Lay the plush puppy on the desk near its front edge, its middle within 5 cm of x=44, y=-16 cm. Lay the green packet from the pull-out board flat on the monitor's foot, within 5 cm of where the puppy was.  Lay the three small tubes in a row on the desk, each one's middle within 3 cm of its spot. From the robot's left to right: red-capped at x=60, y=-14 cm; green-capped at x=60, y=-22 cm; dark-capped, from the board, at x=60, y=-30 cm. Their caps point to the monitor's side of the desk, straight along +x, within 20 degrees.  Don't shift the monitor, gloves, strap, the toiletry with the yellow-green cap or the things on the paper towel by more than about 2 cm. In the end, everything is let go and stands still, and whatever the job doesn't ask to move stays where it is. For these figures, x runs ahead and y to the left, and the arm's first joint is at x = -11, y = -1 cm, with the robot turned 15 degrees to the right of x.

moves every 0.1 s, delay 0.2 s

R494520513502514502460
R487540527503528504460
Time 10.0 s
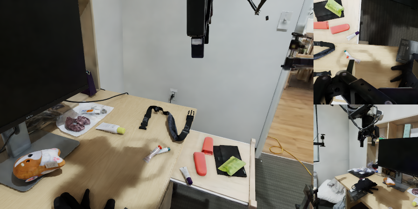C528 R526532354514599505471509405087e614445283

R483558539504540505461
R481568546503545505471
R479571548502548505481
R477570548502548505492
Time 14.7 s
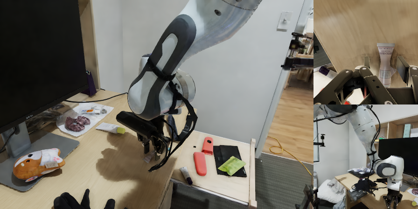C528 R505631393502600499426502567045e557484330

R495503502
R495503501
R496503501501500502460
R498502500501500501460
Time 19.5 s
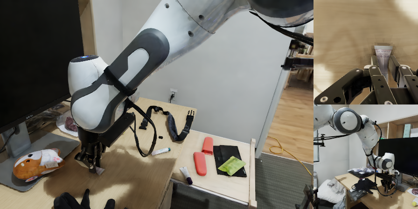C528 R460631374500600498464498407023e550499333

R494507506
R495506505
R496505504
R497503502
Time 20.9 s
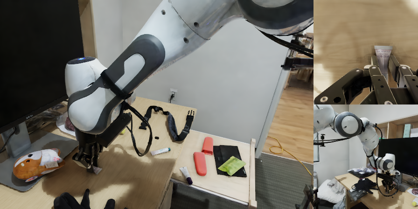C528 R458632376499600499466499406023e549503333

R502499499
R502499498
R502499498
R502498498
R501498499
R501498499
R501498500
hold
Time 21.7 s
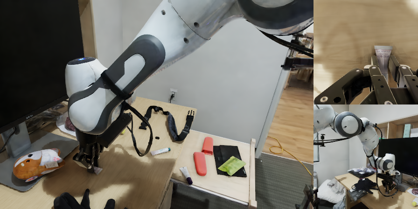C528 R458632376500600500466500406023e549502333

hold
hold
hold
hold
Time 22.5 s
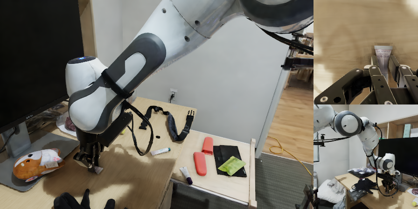C528 R459632376500600500466500406027e549501333

R502466500500508500500
R506456500499516500500
R516455502498529499500
R526458505498539499500
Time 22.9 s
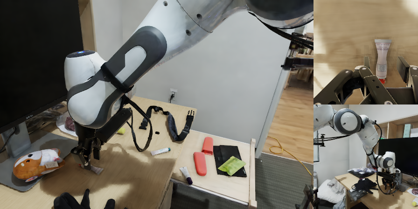C528 R458628377499600501465500406046e549500333

R537471509499545499500
R544483510499548498500
R547494511499549499500
R545500511499550500500
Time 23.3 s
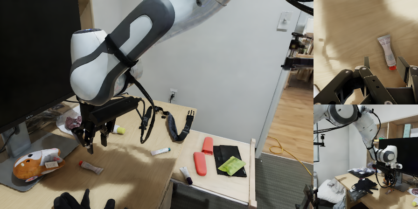C528 R464615381499600500431500428046e553489330

R543502512500550501500
R542502512500550501500
R541501512500550501500
R540501511500550501500
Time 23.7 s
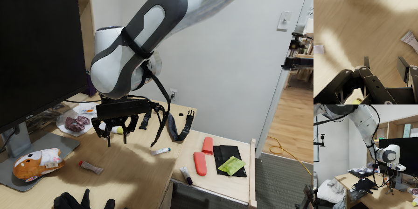C528 R478614386501600500404501471046e557482328

R539501511500549501500
R539501511500549501500
R538501512500549501500
R538501512501549501500
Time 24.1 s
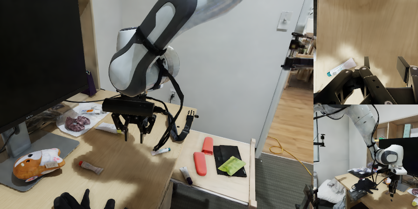C528 R491615392501600500403501522046e559478327

R537501512501549501500
R537502512501549501500
R536502512500549502500
R536502513500549502500
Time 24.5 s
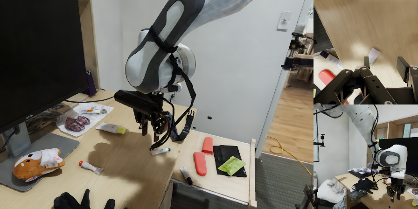C528 R505615397501600500426501568046e561476326

R523502508500535501500
R510501503500520501500
R498501497501508501500
R492501495501503501500
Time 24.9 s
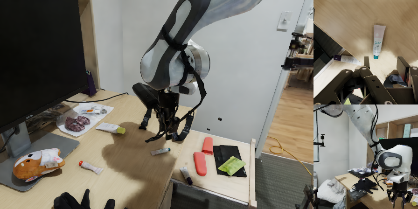C528 R517615402501600500463501593046e563474326

R492501496
R494501497
R496501499
R498501500
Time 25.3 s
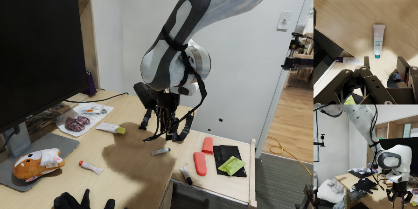C528 R516615401501600501467500595046e562474325

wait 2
R499514501
R499525501499500501500
R499531501
R500535503
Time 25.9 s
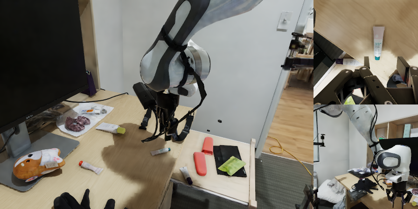C528 R516616401500600501468499595046e562474325

R500533505
R498529507500499500500
R496524508
R494519508
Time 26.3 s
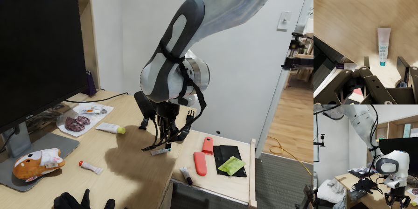C528 R517623399501600501470500595046e560478327

R494517508
R494517508
R494517508
R495518508
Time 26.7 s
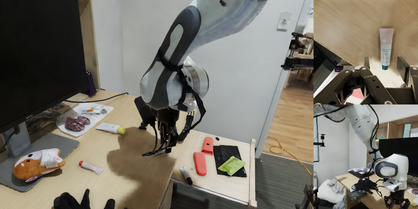C528 R517627399501600501470499595046e558480328

R495517509
R495514509
R494511508
R494509508
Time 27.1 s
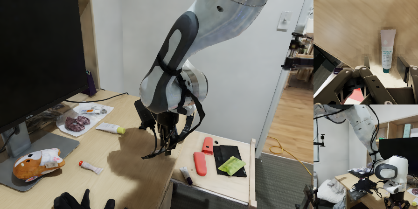C528 R517630399501600501470499595046e558482329

R494508508
R496507507
R498506505
R499504502499499500460
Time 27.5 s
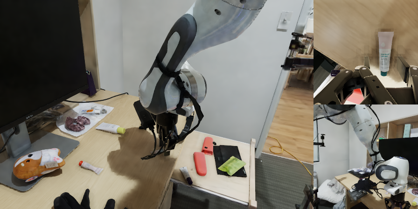C528 R516631400501600501470499595046e557483330

R499501499499500500460
R499499498499500500460
R500498497499500500468
R501498497499500500478
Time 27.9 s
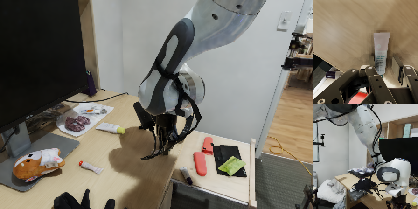C528 R515633402500600501469499595032e557485331

R502498497499500499483
R502498497499500499483
R502498498499500499483
R502498498
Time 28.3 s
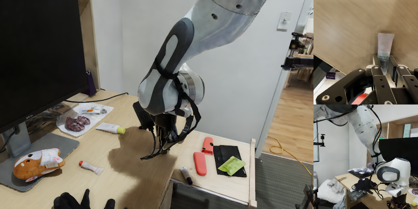C528 R515633402500600501468499595017e557485331

R502498499
R502498499
R502498500
R502498500
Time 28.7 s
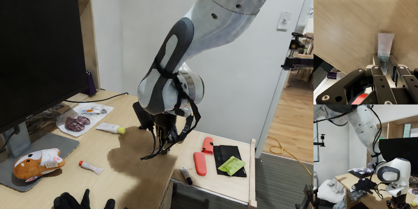C528 R515633401500600500468500595017e557485331

R501498500
R501498500
R500498500
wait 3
R501489499
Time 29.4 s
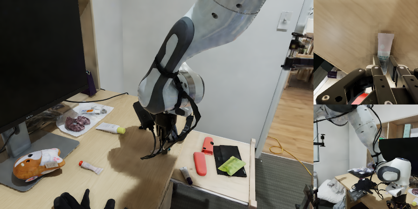C528 R515633402500600500469500595017e557485331

R501479499501499500490
R496469499501485500490
R491462498500470500490
R482465495500460500490
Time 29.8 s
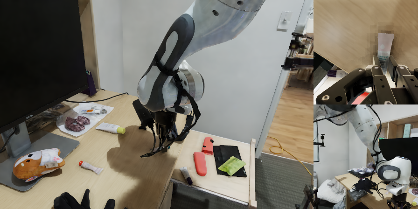C528 R515631402500600500468500595017e557484331

R475470494499455500490
R467481493499453501490
R462489495499452501490
R459496499499452501490
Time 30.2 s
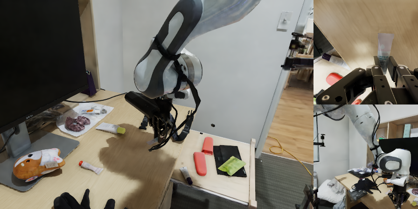C528 R510620402501600501439500579017e560478328

R458501502499452501490
R456504504500452501490
R455508506500452500490
R454511506500452500490
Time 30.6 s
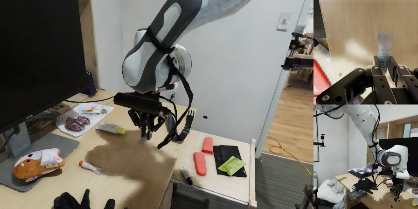C528 R500615398500600500409500541017e561477328

R452512506499452500490
R451512507499452501490
R451512508499452501490
R451513508499452501490
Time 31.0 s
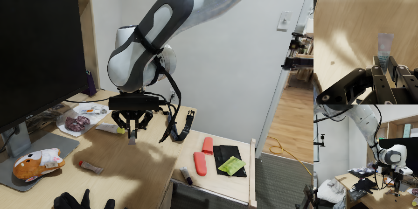C528 R487614396501600500401501486017e558482330

R451514507499452501490
R451518507499452502490
R451522507499452502490
R456532508499453502490
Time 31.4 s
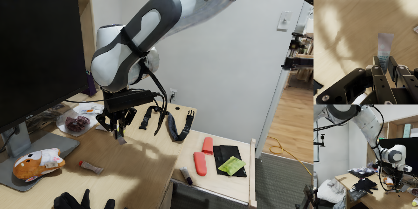C528 R476614395502600500416501446017e556488332

R461540509499454502490
R472547510499468502490
R480551510499482502490
R487542510499492502490
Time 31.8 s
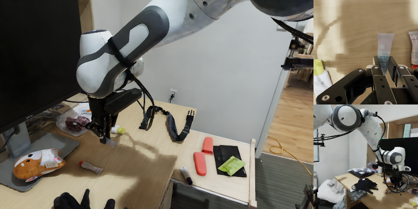C528 R464620394502600500455501410017e552499335

R489531509500496503490
R489518508500498503490
R489510508500499503490
R489507507500499503490
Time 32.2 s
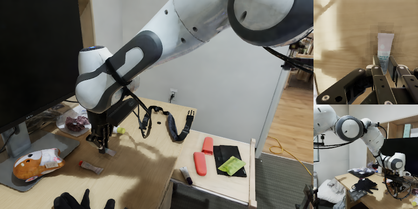C528 R463630395503600499465500406017e550508337

R491507506
R492509504
R493510504
R495510503
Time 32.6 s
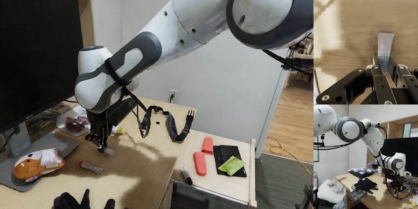C528 R462630396502600500466500406017e550510337

R496507503
R497504503
R498500502
R498498500
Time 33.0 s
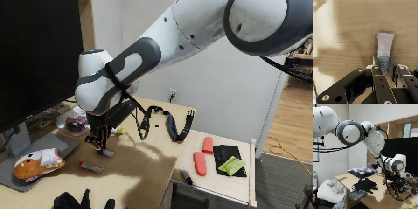C528 R461632396501600499466499406017e550512338

R499497499
R500498498
R502499498
R502499499
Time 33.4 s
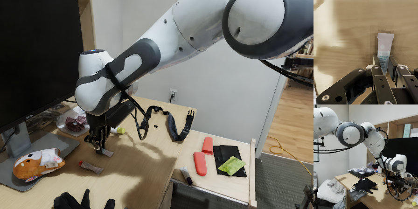C528 R460632397500600499466499406017e550514338

R502499499
R502499499
R502499499
R502499499
R502499499
R502499499
R502499499
R502499499
R502499499
R502499499
R502498499501500500528
R502496499501500500528
R501488500501500500528
R500480500501501500518
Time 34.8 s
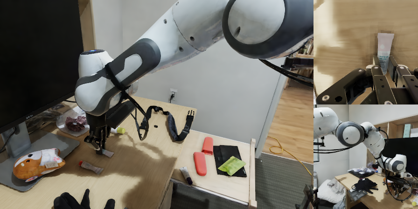C528 R460632397500600499466499406022e550513338

R499465501501497502509
R500453500500493503500
R493441492501481506500
R486433484501472510500
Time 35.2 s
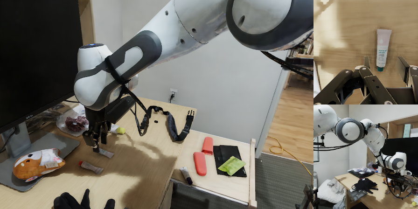C528 R459626397499600500468500405046e550508338

R468448468502465512540
R453466457504461514540
R442488449506459514539
R434502446507459515529
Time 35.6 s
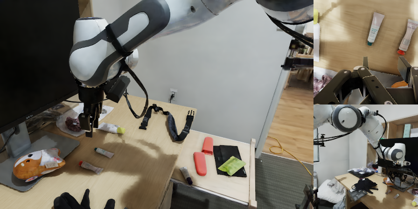C528 R455610395493600501490500401049e554498336

R431508449509460515520
R427509452510460516510
R446509471507473512500
R464507489504485509500
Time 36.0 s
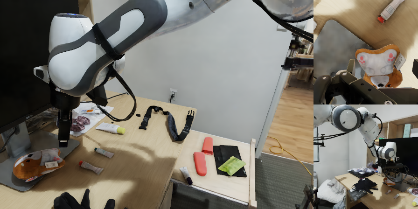C528 R438605377480598502531508405087e552495333

R478505506502494506500
R484502513501498505500
R486501513500500505500
R486502511500501505500
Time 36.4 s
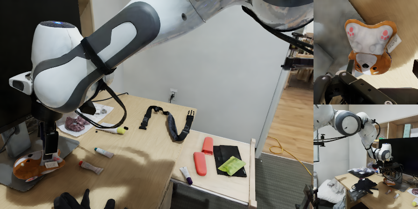C528 R428607367474596502552516416088e549499331

R488502509499501504500
R490502506499501503500
R493500503
R496498501
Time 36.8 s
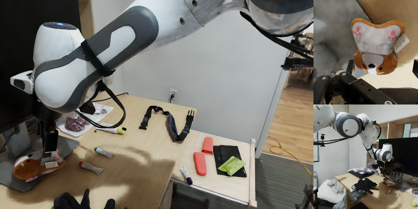C528 R426608370471596502552517416088e548501332

R498497499
R500497498
R502498498
R503500499
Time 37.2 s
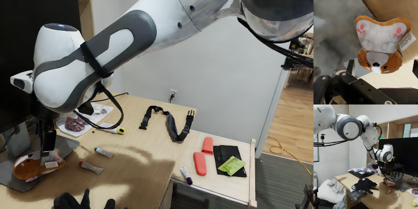C528 R424608370469595501551518416088e548503333

R503500499
R503500499
R503500499
R503500499
R503500499
R503500499
R503500499
R503500499
R503500500
R503499500
R502499500
R502498500
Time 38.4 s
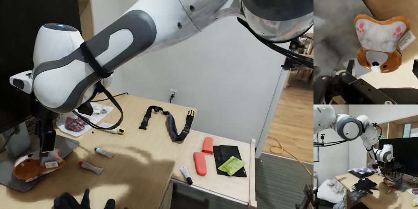C528 R424608370469595501551518416088e548503333

R502498500
R500513502
R498527503500500498500
R497533504
R491538503500501498500
R486536503
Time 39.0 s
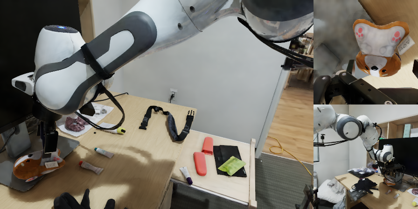C528 R426610370471596502552517416088e548504333

R483529504
R482525504
R483522505
R484520506
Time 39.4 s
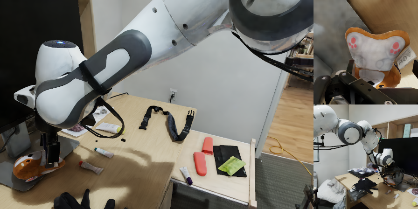C528 R426619370474596502552516416088e546509332

R486517506
R486516505
R487516505
R487516504
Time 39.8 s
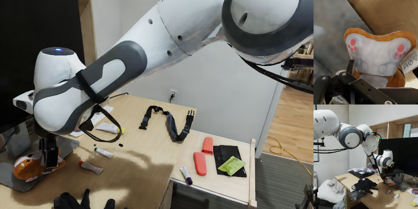C528 R425622370474596502551516416088e544514332

R487517504
R488516504
R489514504
R490511504
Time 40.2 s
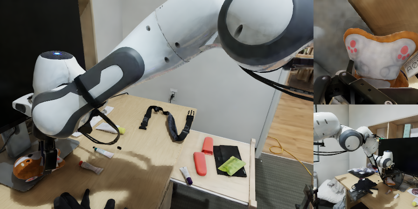C528 R423625370474596502551516415088e543517331

R491509504500499501460
R492508504500499501460
R492508504500500501460
R491506504500500501460
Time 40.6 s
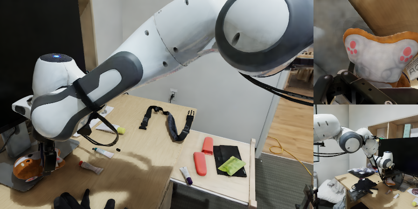C528 R423626370474596502552515416079e543519331

R492503504500500501460
R494501503500500501460
R494503503500501502460
R494503503500501502460
